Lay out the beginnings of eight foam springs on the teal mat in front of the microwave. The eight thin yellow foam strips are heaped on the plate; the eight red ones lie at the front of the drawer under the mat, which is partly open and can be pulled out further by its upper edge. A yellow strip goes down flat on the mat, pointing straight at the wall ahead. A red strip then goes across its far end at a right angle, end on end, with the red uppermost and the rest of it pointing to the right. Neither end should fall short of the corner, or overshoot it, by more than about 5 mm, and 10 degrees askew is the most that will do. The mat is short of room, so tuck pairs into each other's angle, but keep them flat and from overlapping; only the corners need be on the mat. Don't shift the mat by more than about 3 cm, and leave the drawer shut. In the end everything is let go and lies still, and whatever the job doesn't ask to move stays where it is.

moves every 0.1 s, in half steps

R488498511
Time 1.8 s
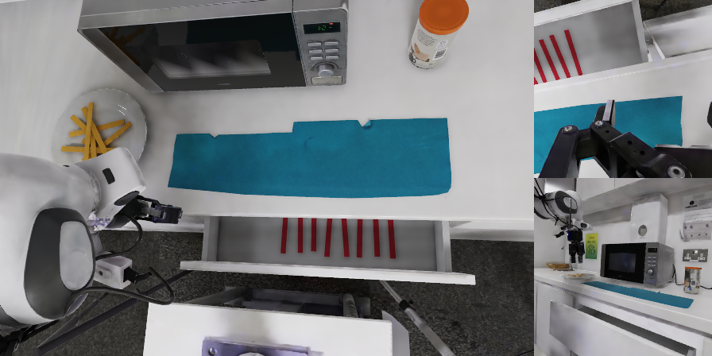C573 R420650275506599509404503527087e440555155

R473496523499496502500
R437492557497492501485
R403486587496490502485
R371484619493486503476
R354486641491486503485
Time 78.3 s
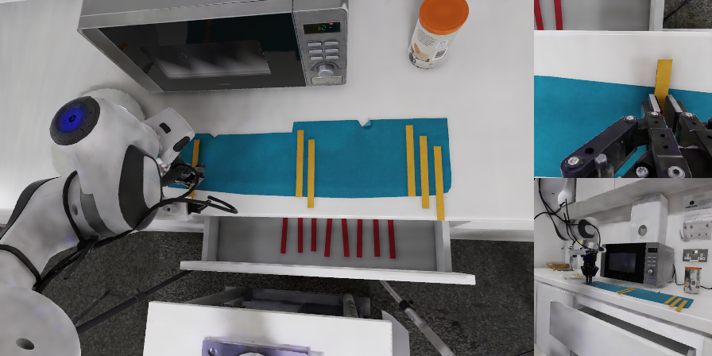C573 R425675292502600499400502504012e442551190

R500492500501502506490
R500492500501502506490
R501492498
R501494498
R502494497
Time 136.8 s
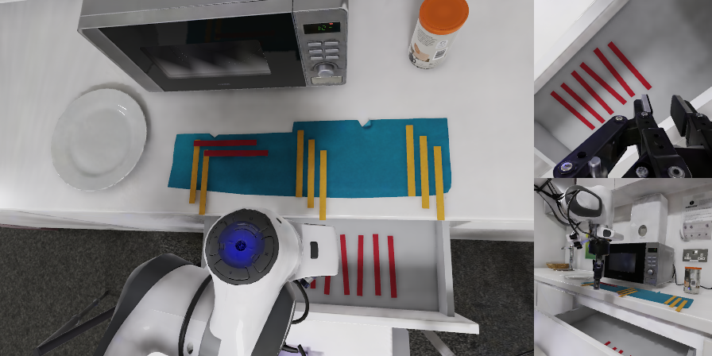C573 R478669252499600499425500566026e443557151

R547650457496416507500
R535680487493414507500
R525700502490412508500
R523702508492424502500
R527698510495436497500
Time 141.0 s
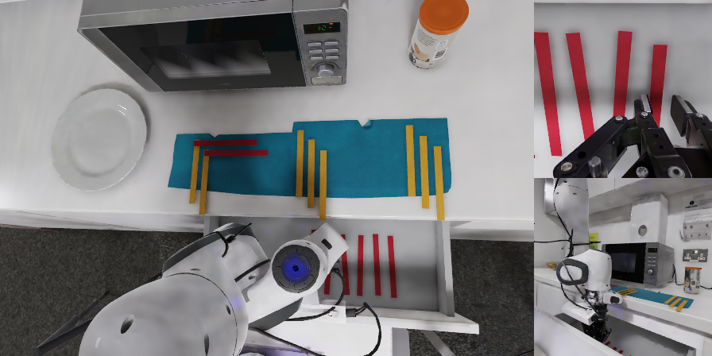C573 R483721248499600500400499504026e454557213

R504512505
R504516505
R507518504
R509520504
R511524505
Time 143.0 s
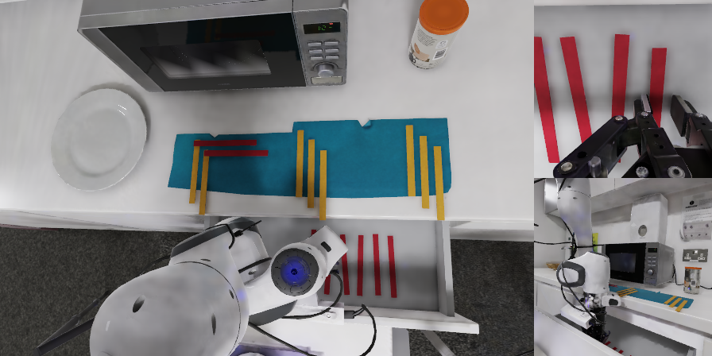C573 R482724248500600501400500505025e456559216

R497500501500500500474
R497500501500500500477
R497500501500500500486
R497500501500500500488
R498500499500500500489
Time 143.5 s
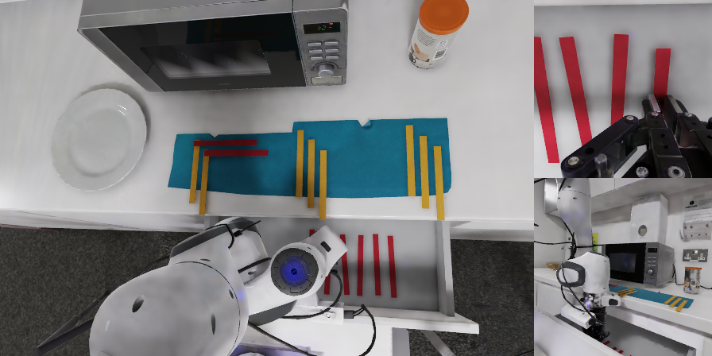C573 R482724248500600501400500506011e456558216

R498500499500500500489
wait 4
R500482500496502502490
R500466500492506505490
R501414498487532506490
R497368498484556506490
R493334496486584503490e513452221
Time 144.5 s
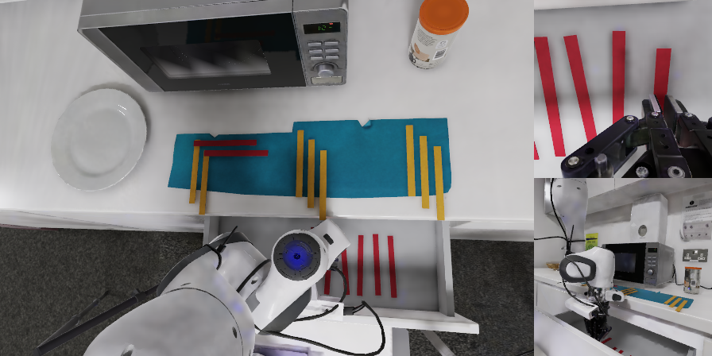C573 R482718249497600495401498513011e454555206

R498306489488608500490e500466190
R509284487495626492490e474488174
R517272485501640487490e447514176
R528256487508630484490e426542183
R531246492514616483490e408566210
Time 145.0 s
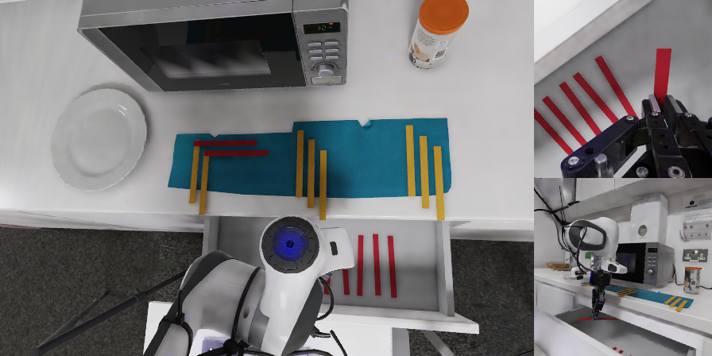C573 R481690250495600493424500565011e452552170

R533274526513596484490e427550315
R530318560512578489490
R530396612505564496490
R530458657497558501490
R531502691491554506490
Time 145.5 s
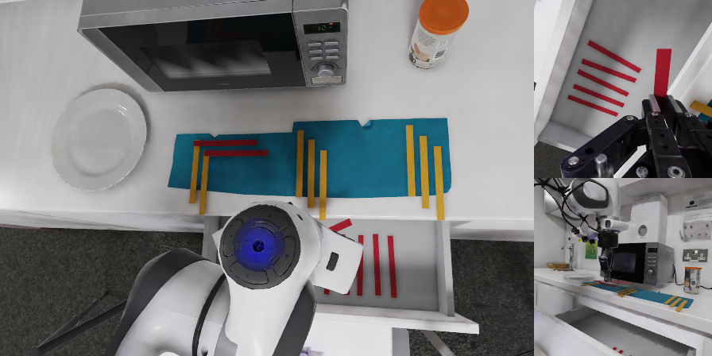C573 R486660262502600505464496593011e445557153

R534528720488554507490
R538542736490552508490
R541546743491550506490
R537552726494546506490
R535554708495542504490
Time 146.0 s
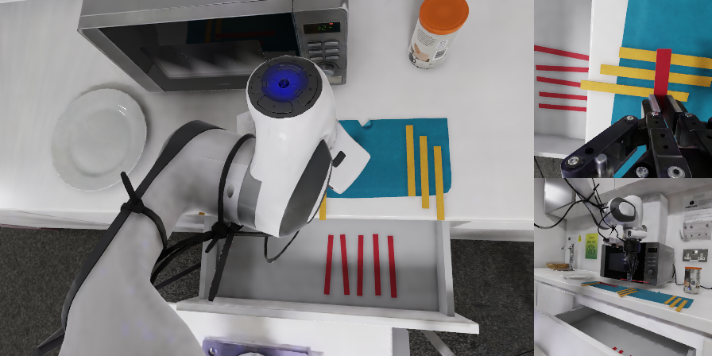C573 R491662296501600501495499600011e452551189

R525562664497528505490
R520566625497516505490
R512564584500506504490
R509556560
R503540543
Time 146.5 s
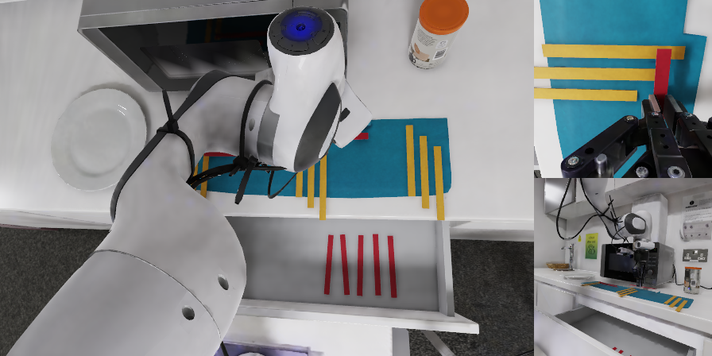C573 R494671310502600499504501600011e455555209

R501526536
R498518532
R498516532504502505490
R498516529
R498518529
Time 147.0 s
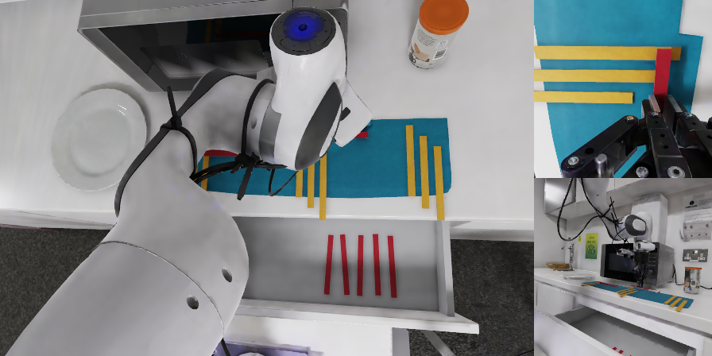C573 R494672312501600499505500600011e455556210

R500516526
R501514520
R501510513
R501502506
hold
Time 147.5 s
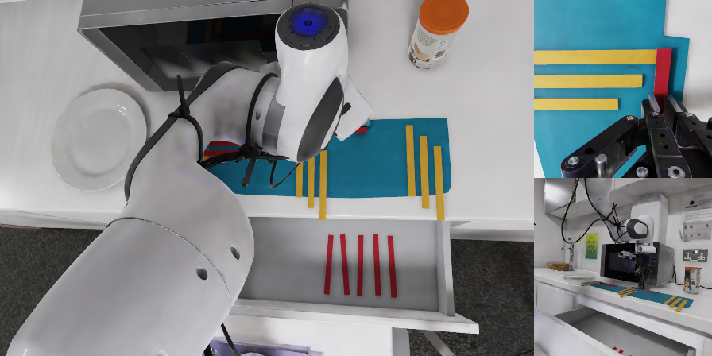C573 R494674315500600500506500600011e456558214

R500494496
R500494496
R500496493
R500496493
R500496493
R500496493
R500496493
R500496493
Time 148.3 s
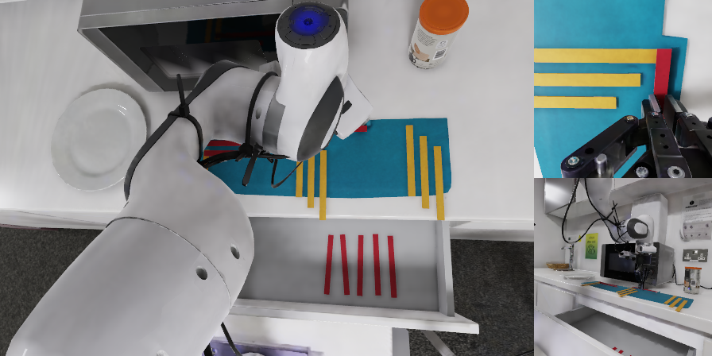C573 R494674315500600500505500600011e456558214

R500498493
R500500493
R498500492
R498502492
R499500494
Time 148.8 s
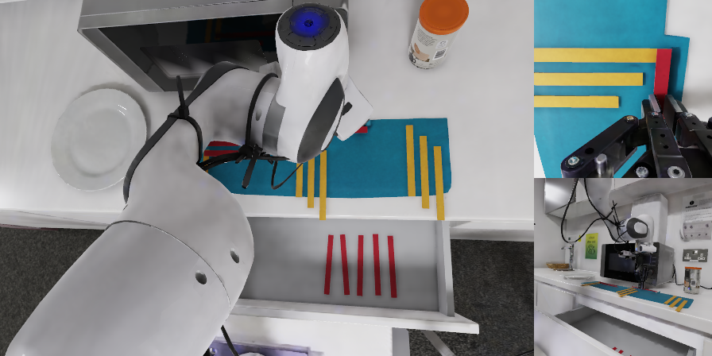C573 R494674315499600500505500600011e456557213

hold
hold
hold
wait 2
R500502500498500499515
R500502500498500499515
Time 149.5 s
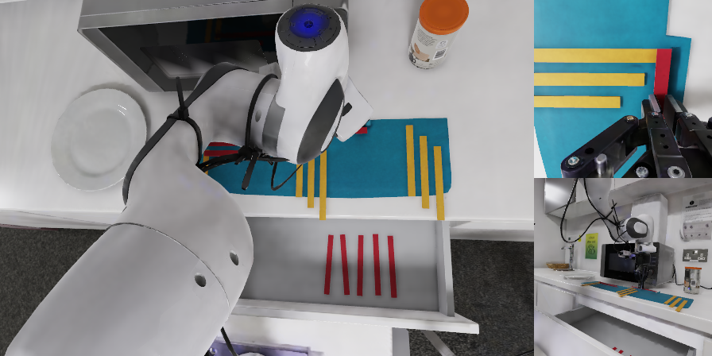C573 R494674314499600500505500600015e456557213

R500502500498500499515
R500500500498500499506
hold
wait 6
R502488494500496500500
R501474487500494500500
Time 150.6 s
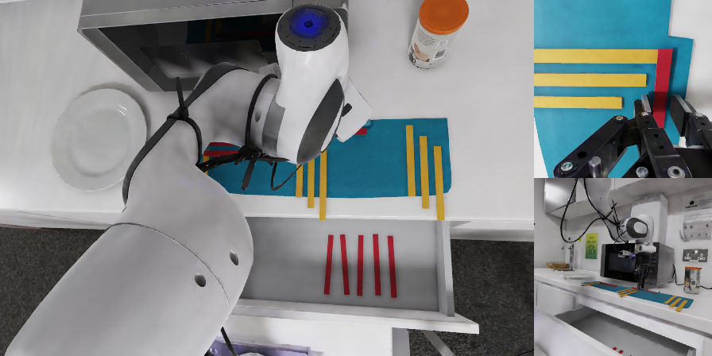C573 R494674314499600500504500600026e455557212

R500468438500476500500
R500466393500458500500
R498468341503442499500
R497468305503434499500
R490468287504428500500
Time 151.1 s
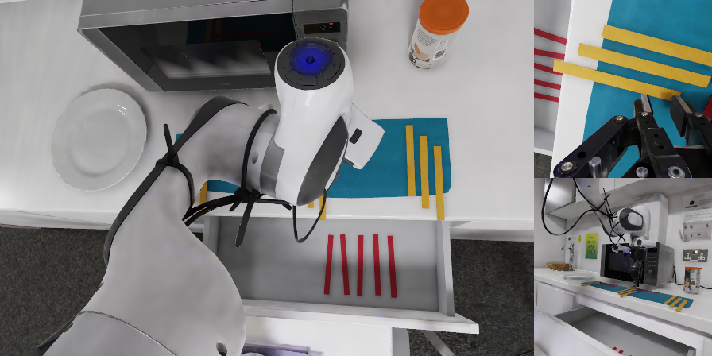C573 R495669295500600497476503597026e453553196

R486466282506426502500
R482474281506424502500
R479482285508424503500
R479520318508422503500
R480556354511420502500
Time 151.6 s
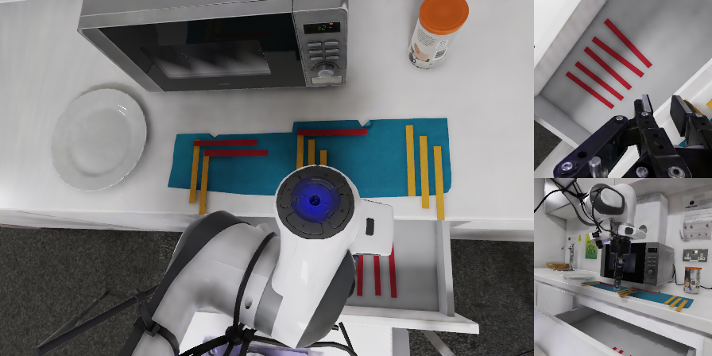C573 R494667258499600496434503575026e449552164

R481612407509420501500
R485654453509420501500
R491686485507418500500
R496702500504416500500
R504702505501428498500
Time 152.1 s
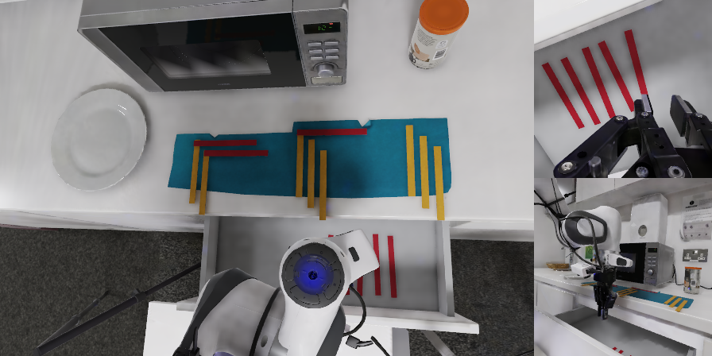C573 R490693249497600502406497534026e453553167

R516698505498440496500
R524666504497458493500
R536638504495470490500e484548768
R541608503497480486500e483552715
R537590502497486486500e492552671
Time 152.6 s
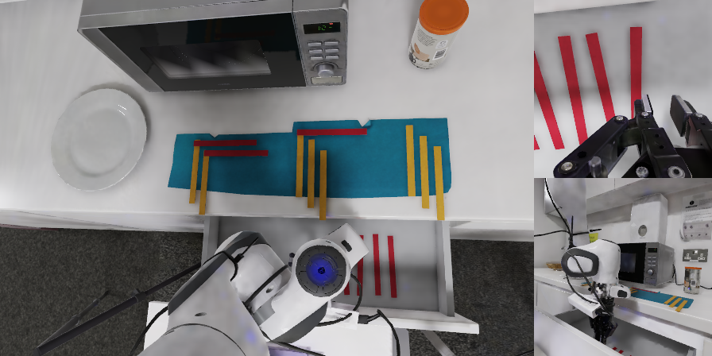C573 R488715250495600502401495513026e456554203

R533568497496492488500e503544621
R532544495497496491500
R533522497498498492500
R531508501503500492500
R528502501503502492500
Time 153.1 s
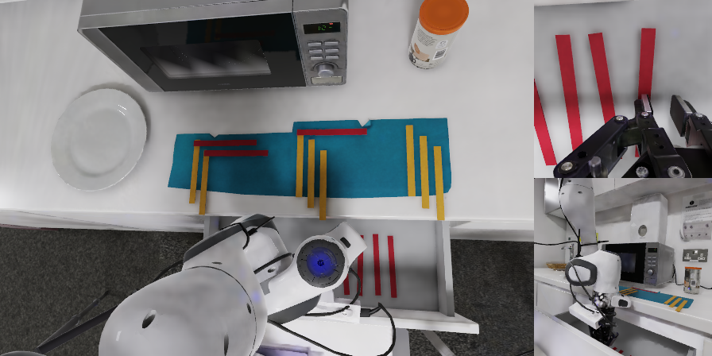C573 R489722249496600499401497510026e456558215

R523502501503502492500
R520504499502502494500
R513504499
R507504500
R503502499
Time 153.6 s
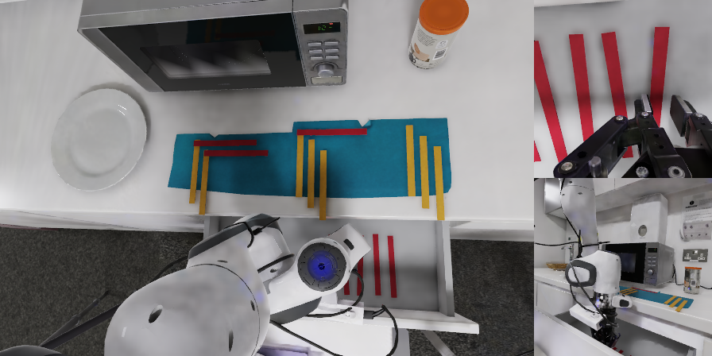C573 R492722249499600500401499511026e457559216

hold
hold
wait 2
R502502501
R504504500
R506508502
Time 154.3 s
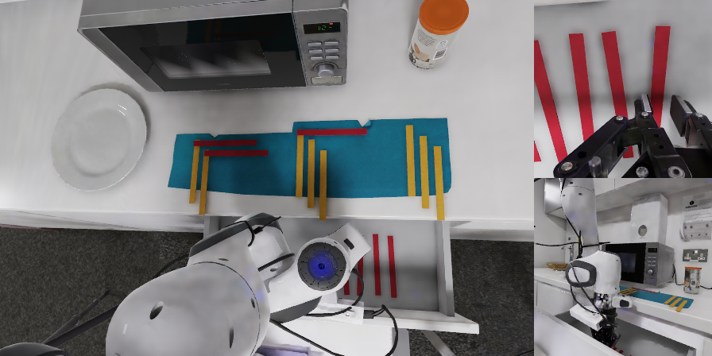C573 R492722249499600500401499511026e457559217

R504510500
R504512500
R503514499
R503514499
R503514499
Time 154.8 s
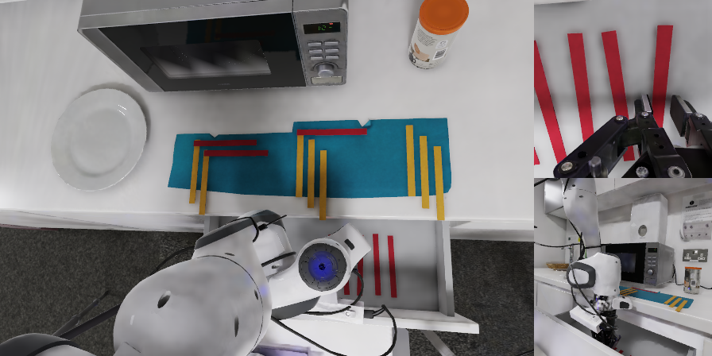C573 R492724249500600501401500511026e458560218

R503516499
R500500500500500500500
hold
R500498500
R498496499
R498494499
R498492499
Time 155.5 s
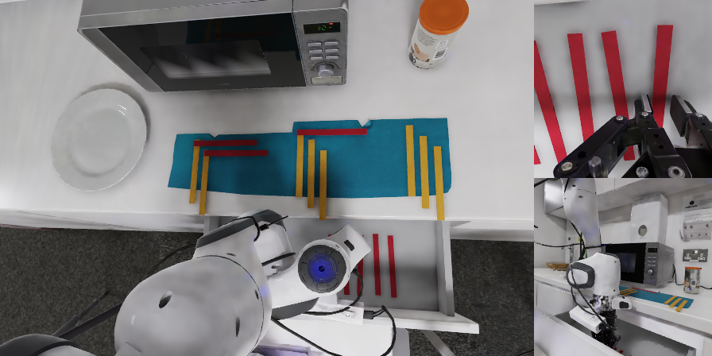C573 R493724249500600501401500511026e458560218

R498492499
R497492498
R497494498
R497494498
R494494498
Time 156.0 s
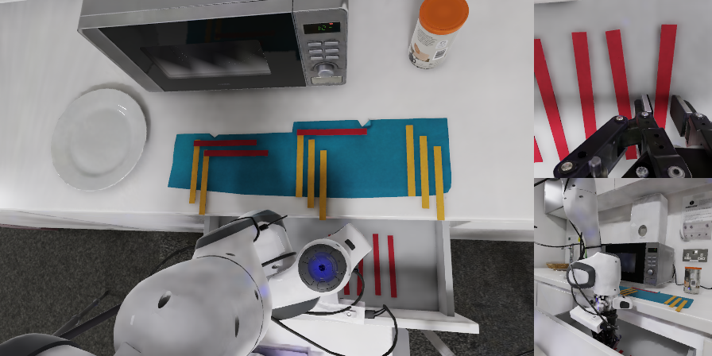C573 R493723250501600501401501511026e458560218

R492494497
R491494496501502503474
R491494496501502503474
R492496497501500503477
R496496500502500501486
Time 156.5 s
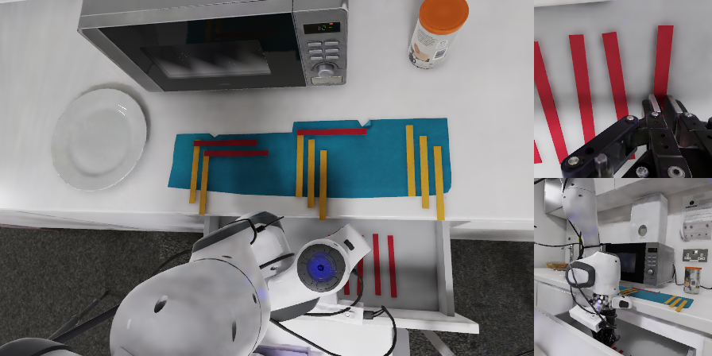C573 R492723249500600501401500512011e457559217

R497498501502500501489
R500500500502500501489
R500500500500500500489
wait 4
R502486501
R502470501500504500490
